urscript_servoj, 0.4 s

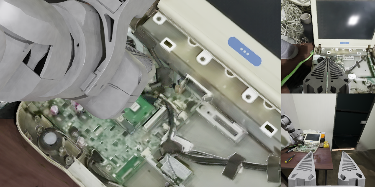R joints -143 4 9 -168 4 -24 7, 361 -263 213, 94 0 -34, 1 -100 3, 119. L joints -31 -25 -165 -49 154 27 3, 720 70 31, 45 -2 -89, -8 -100 -2, 0. Camera 447 -143 804, 30 23 -93, 60 -80 -1
servoj([-2.5014, 0.0634, 0.1631, -2.9235, 0.0675, -0.4130, 0.1142]) # right
rq_move(3) # right
servoj([-0.5344, -0.4392, -2.8775, -0.8537, 2.6899, 0.4675, 0.0474]) # left
rq_move(255) # left

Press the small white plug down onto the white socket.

servoj([-0.5351, -0.4389, -2.8777, -0.8453, 2.6899, 0.4706, 0.0470]) # left
